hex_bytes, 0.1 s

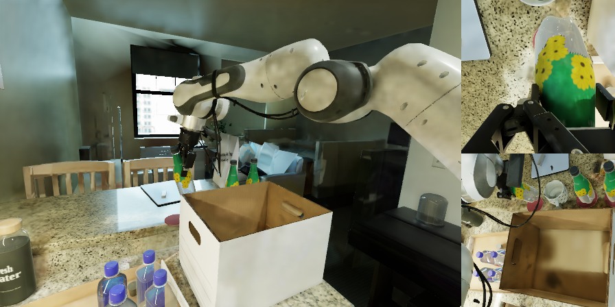R -175 233 806, -22 98 2, 48 13 -87, 59. Camera 549, 1 19 98, 100 -4 0

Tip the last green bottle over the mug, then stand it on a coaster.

8077F98647D1739878C88
